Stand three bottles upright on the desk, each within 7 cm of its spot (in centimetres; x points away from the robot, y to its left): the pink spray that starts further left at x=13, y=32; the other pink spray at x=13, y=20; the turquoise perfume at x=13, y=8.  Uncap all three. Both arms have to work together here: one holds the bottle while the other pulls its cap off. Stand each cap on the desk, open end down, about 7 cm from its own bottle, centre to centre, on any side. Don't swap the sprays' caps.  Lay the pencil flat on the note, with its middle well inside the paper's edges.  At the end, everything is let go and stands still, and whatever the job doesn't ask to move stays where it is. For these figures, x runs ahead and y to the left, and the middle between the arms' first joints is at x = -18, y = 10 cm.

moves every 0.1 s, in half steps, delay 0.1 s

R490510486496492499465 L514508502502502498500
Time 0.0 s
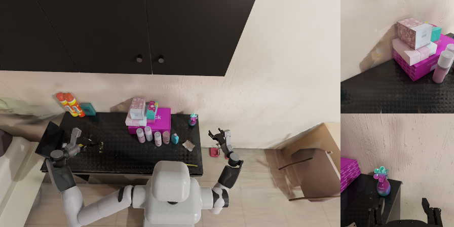C557 R590776389474529592596503526070e579800266 L379769369541555573586504449071e390755252

R480520473494484497465 L528514504503504496500
R470536453491472495477 L550526507505510495500
R458548438487462492494 L563532509509512493500e506500483
R457556431483460490500 L577542511509514491500e507500481
R455558429483458490500 L584556508507516493500
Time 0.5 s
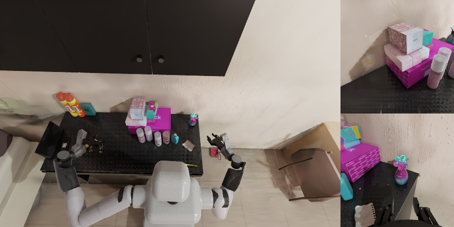C557 R581783378454536581587502549036e586797259 L389773371548549573583503444071e392757250

R455558429486456488500e580450447 L588554508507516491500
R454560427486456486500e586442449 L589548510510516489500
R454566425484456484500 L589546512510516489500
R450562424486456486500 L589546512508516489500e501510510
R450558426488456484500e565444485 L587544512508516489500e500508514
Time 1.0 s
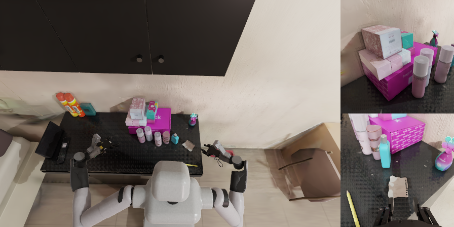C557 R566798358430551550558501581036e604785249 L413787374562538568573502432071e394762250

R450558426490456482500e572436492 L585546510508516489500
R454558425490456482500 L575542510507514491500
R453554429492458485500 L567536509505512491500
R462544442496464487500e548450517 L553528509503508492500
R466534451497470490500e552444519 L543524508503506494500
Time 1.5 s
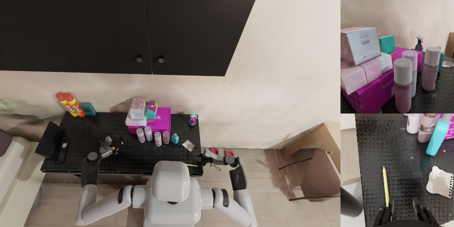C557 R554810342425563520525500597036e616775249 L432797376573529562565500424071e394765254

R479528463497478490500 L529516506503506496500
R484518473497484494500 L522510505503504496500
R491508489501492496500e519476511 L510504503
R498500498e515478506
R501502496
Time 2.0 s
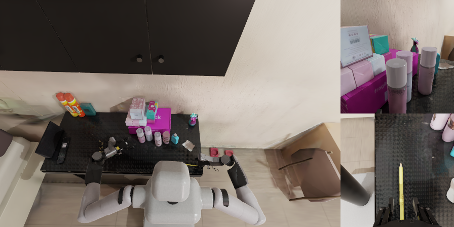C557 R551814336426567511514500599036e623768253 L436800377575526561563500422071e395768257

hold
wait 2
R482512499 L516504512
R463524503 L531508526
R453530508e508502531 L540510532
R448532513e505508539 L540508534
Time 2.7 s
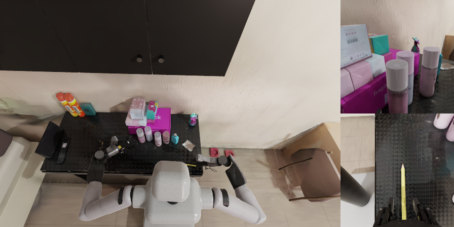C557 R546818336426567511514500599036e623768254 L440801380575526561563500422071e396770260

R466532509 L547512539
R479526509 L552514544
R491522507 L546510535
R497518504 L533506527
R501510504e503496506 L516504514
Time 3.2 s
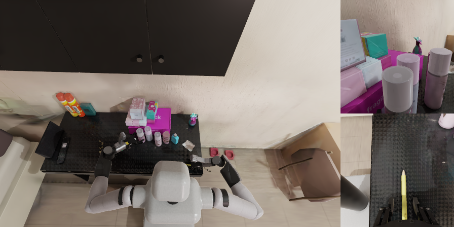C557 R540825338426567510513500599036e623770259 L451804389575526561563500422071e399775268

R503506505e505494507 L505500505
R506506503
R506506501
R506506501
R506506503
R506506503
R506506501
R506502501498502498464 L500500500500500500460
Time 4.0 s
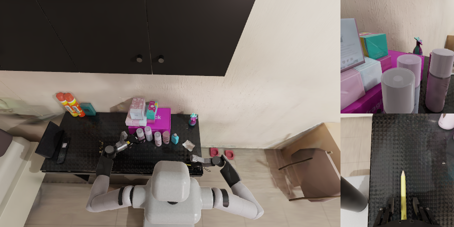C557 R539825338426566510513499599036e623769260 L452805390575526561563500422071e400776269

R506498501498502498464 L500500502500500500460
R504496503500500500477 L500500502500500500460
R498494502500500500492 L502500500500500500460
R498496502500500500492 L502500500500500500460
R498496502502500500492 L502500500500500500460
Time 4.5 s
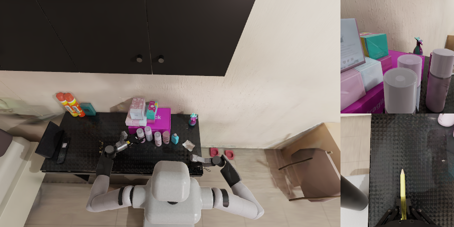C557 R540825338427567510514501599008e623769260 L452805391575526561563500422048e400776269

R499486504 L501490496
R501476506500502500492 L501480494
R508476531500514500492 L498476469
R513480554502524500492 L498478443500498500490
R519480583502534502492 L498486425500496500490
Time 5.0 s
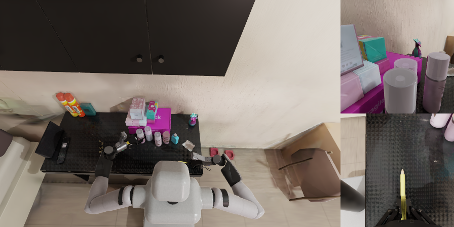C557 R541822342428568515521501598008e623770260 L452801387575526561563500423048e399774265

R524478600502542502492 L499488421500494500490
R528478607502544500492 L499498421500492500490
R524478602502544500492 L499504423500492498490
R518480585502536502492 L499512421498494498490
R511484568502528502492 L499514419
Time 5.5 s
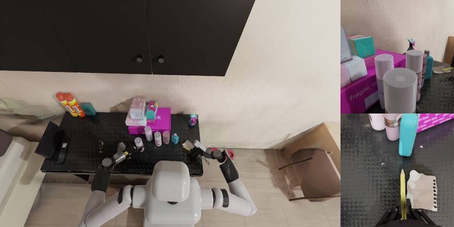C557 R548818366439568540555500584008e618777264 L452800368571526565568500426048e400768245

R509488550502520502492 L499514435500496500490
R505490535502514502492 L498512453
R503494519502508500492 L499512478
R499496508 L499516492
L500510500
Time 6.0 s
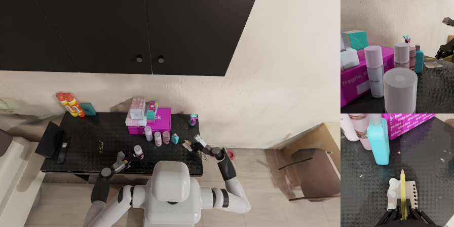C557 R550817375444567549566500575008e613782267 L452804356570526567569500428048e405765233

hold
hold
hold
R493490509
R485484518
R483502522
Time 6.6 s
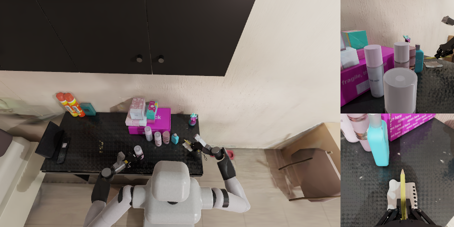C557 R549816376444567549566500575008e613783268 L452805356570525567569500428048e405765233

R485524520
R488536514
R490538511
R495532505
R498524502
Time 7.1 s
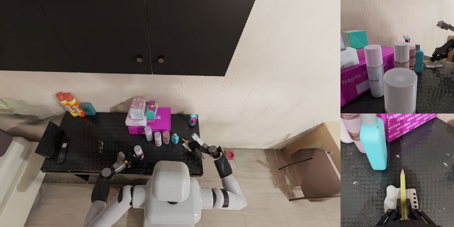C557 R546821380444567549566499575008e610785272 L452805356570525567569500428048e405765233

R500512500
R500506500
hold
hold
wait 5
R502500500500500500520
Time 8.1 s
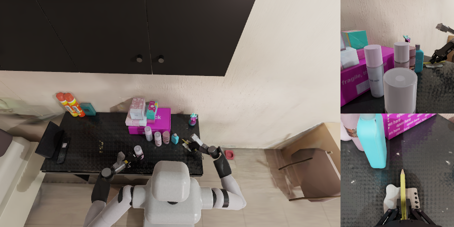C557 R546824380444567549566500575008e609786272 L452805356570525567569500428048e405765234

R502500498500500500520
R502500498500500500516
R502498498
R502482498
R500468498
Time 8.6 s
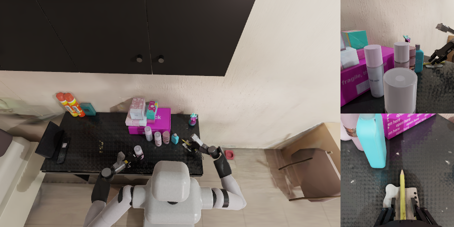C557 R546823380444567549566500575027e610786272 L452805356570525567569500428048e405765234

R481464489500496502500
R465466479502492502500
R433462460503484505500
R409456445503478506500
R393452439503476506540
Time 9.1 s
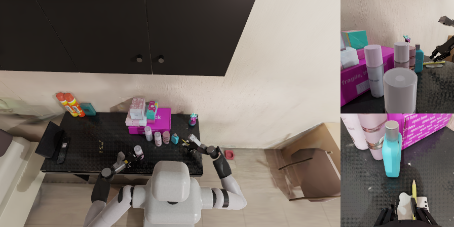C557 R537815374440565546560500580027e610785273 L452805356570525567569500428048e405765234

R387448440505476507540
R382444447505474509530
R381442453505472509511
R380440465505472509500
R379440473505472509500
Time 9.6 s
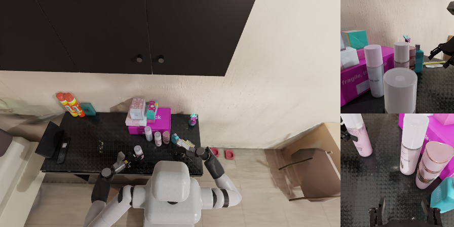C557 R509803361427560532541501591069e604789280 L452805356570525567569500428048e405765234

R378438479505472509500
R377440483505472509500
R381442485505472509500
R385444486503474508500
R403452488503478506500
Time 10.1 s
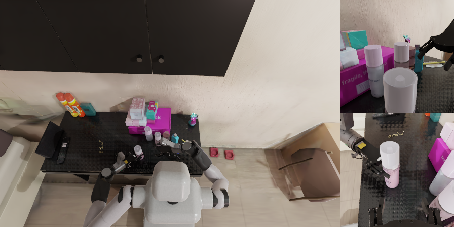C557 R479789355417553515518501598069e589790300 L452805356570525567569500428048e405765234

R419460489501482506500
R444472494501488504500
R460480494502490502500
R480490495
R492496499
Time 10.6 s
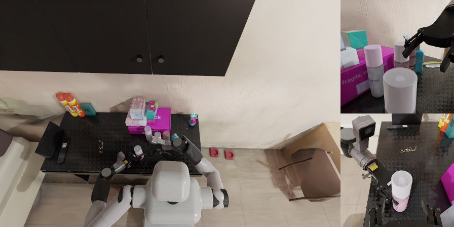C557 R463781353414550505506500600069e578788311 L452805356570525567569500428048e405765234

hold
hold
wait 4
R484506498
R470514500
R464520501
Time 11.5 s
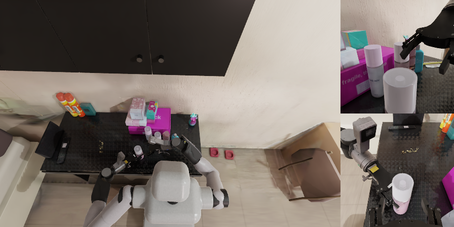C557 R461782353414550504505500600069e576788311 L452805356570525567569500428048e405765234

R464522501
R455528502
R447532503
R456528500
R468520498
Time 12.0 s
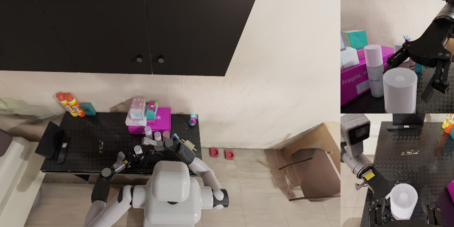C557 R450788354414550504505500600069e568789312 L452805356570525567569500428048e405765234

R486512500e499496506
R496506501e505496507
R503504505
R501502504
hold
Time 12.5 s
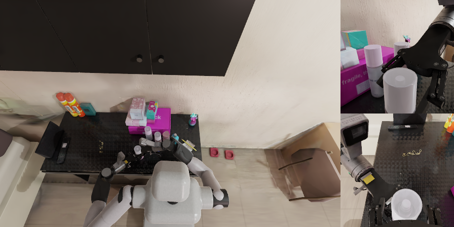C557 R446790354414550504505500600069e566788312 L452805356570525567569500428048e405765234

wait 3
R502500500500502500460
R500500500500502500460
R498500498500500500460
R498500498498500500460
R498490498498500500460 L500504500
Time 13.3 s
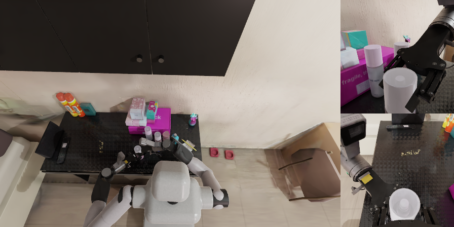C557 R447790354414550505506499600049e567788313 L452805356570525567569500428048e405765234

R498480498500500500460e505486519 L500506500
R498462498e507480525 L500506498
R497446495 L498508498
R494422497503496505490 L496508499
R494424497 L496508499
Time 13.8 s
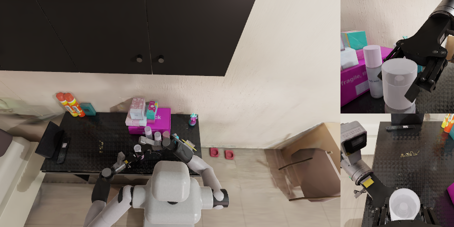C557 R447784354414551505506501600049e567785316 L452805356570525567569501428048e405765234

R496436497 L498504500
R496452497 L498500500
R496474497
R498488500e507490509
R500494500e509492507
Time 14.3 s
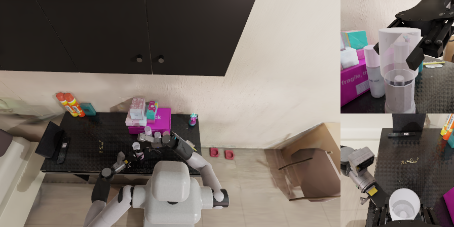C557 R446773354414550504505500600049e564782320 L452805356570525567569500428048e405765234

R501498504
hold
hold
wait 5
R520496485 L498500498498500500524
R540492471500502500490 L498500498498500500524
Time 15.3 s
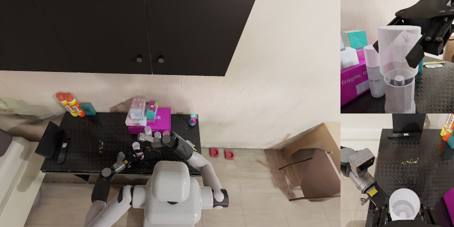C557 R447773353414550504505500600049e566781321 L452805356570525567569500428049e405765234

R558492464 L498498498500500500520
R564490458 L500492500502500500505
R551496469 L484492484502504498500
R535502479 L468492467505508497500
R518534486e537508481 L451498459505508497500
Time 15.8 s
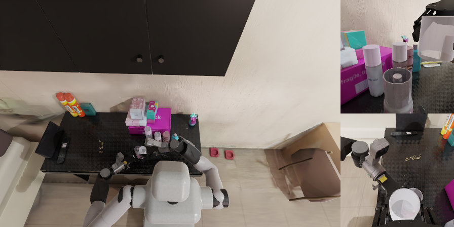C557 R459770345414550505506499600049e575785316 L450804353572525565567500426070e405764233

R507562493e540510473 L448500454503508494500
R503604496 L456500466501504496500
R501628496 L467500477500502498500
R503642492494502497490 L484498488
R503640490 L492500497
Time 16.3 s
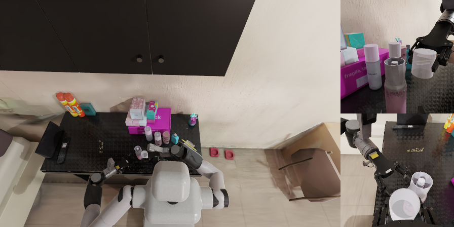C557 R460789343413549506506498600049e583788308 L441804345576521561563500422070e405761230

R503626492
R503610492
R503582494
R505564495
R504542499 Le492490503
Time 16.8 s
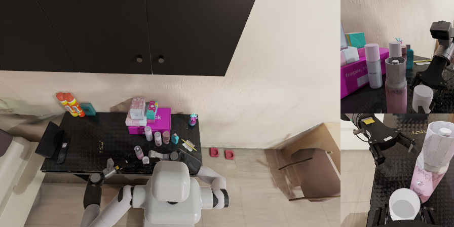C557 R459815342413549505506500600049e587792299 L440804345576521561563500422070e405760230

R504534501 Le492490503
R502520500
R502512500
R502506500
R502506500
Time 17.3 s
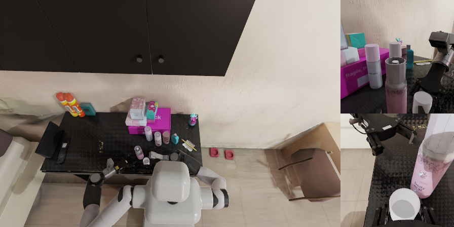C557 R460819342413550505506500600049e587792298 L440804344576521561563500422070e404759230

R502506500
R502506498
hold
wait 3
R500500500500498500516
R500500500500498500516
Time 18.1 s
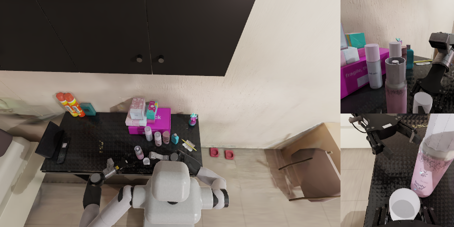C557 R460820342414550505506500600049e587792298 L440804345576521561563500422070e404759230

R502498502500500500513
hold
R518486499
R536476499
R547468511
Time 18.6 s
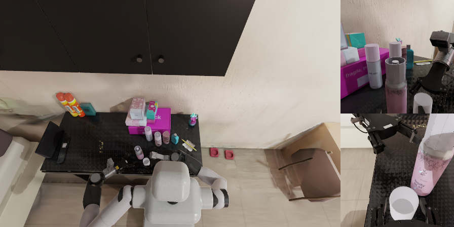C557 R462818342414550505506500600063e589791298 L440804345576521561563500422070e404759230

R548464519
R565444537502498500507
R582426552502498500507
R592420565504500499505
R590418563
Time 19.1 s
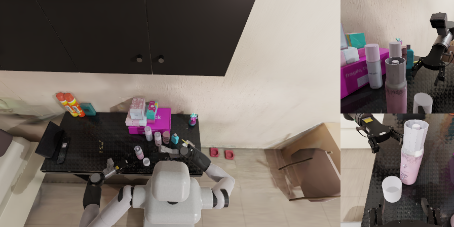C557 R478805349413550503504501600069e600785300 L440804345576521561563500422070e404759230

R579428555
R568438548e525472510
R547456539e511484510
R531468539
R518468559500500500500
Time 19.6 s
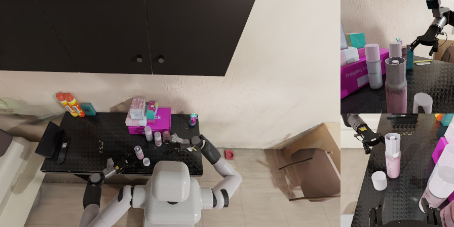C557 R494791360414550503504500600069e607777304 L440804345576521561563500422070e404759230

R511464580500498500500
R506460588502496500500
R505464581502492500500
R502472561500494500500
R500480542500496500500
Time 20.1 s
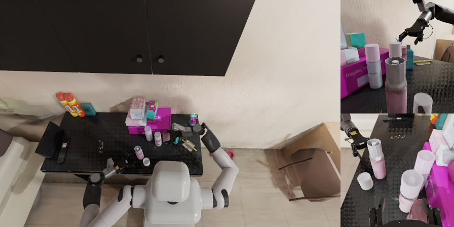C557 R497783378414550500500500600069e602771315 L440804345576521561563500422070e404759230

R499488520
R499494508e503488506
hold
hold
hold
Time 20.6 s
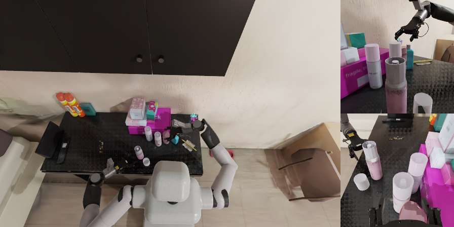C557 R497781381414550498498500600069e600768320 L440804345576521561563500422070e404759230

hold
R486506502
R471514502
R462520499
R462520499
R452528497
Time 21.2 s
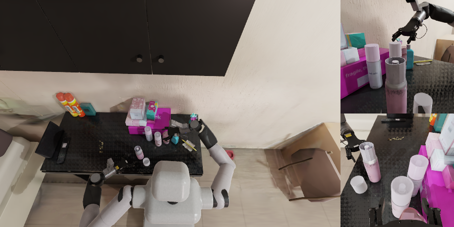C557 R492783382413550499498500600069e597769321 L440804345576521561563500422070e404759230

R444534496
R452530493e477506509
R466522495e485502506
R484512500
R492504499
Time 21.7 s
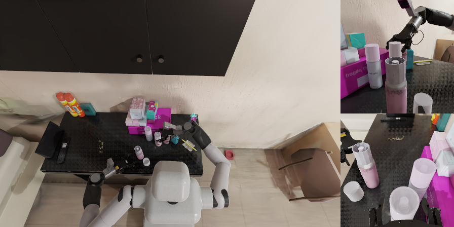C557 R482790381413550498498500600069e591771323 L440804345576521561563500422070e404759230

hold
hold
R498500500500500500460 L520500487500498500500
R498500500500500500460 L538498473500494500500
R498500500500500500460 L559498456500490500500
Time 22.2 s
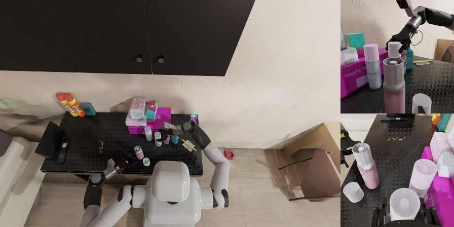C557 R481790381413550498498500600050e591771323 L444804342575521563564500424070e407758226

R498500500500500500460 L572498445500488500500
R499490496500502500460 L568496449500488498500
R501480492500502500460 L552496459498490498500
R503476464502506502490 L539496481498492498500
R506478440502512502490 L533496498500494498500
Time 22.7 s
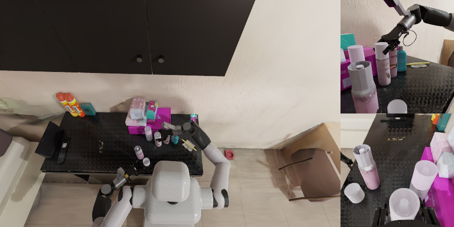C557 R481788380414551500500500600050e592771322 L457803333569521569571500430070e418755215

R507486424500510502490 L551498527e520532503
R506490428500510502490 L570496548e511552520
R509498424500510502490 L584486562
R510506417498512502490 L590488563
R508510428498510502490 L579488555
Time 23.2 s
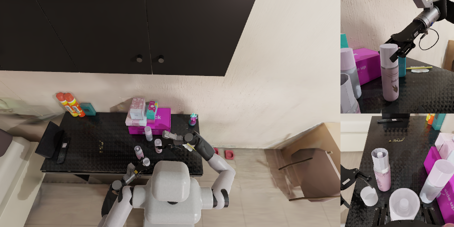C557 R483786364414550511512499599050e599778310 L472804342567522571573499432070e421763218

R504510442498506502490 L564490547502504498500
R504514470 L550498543
R502518486 L544504545
R501510496 L533506535
R500504498 L526504528
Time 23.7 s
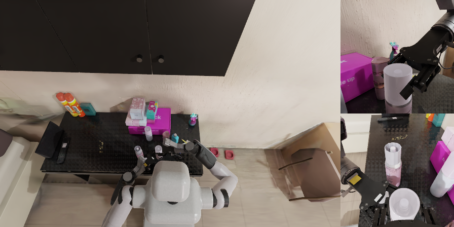C557 R484789355414550514516500599050e603782302 L486804353568521570572499430070e422776228

L512504516
L503500506
hold
hold
L500500502500500502460
